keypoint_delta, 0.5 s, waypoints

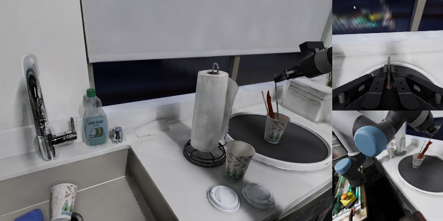R 467 192 782, -34 56 75, 91 0 42, 4. Camera 472, 2 41 91, 100 -5 0

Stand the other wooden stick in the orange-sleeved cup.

R504525492483500492515500507
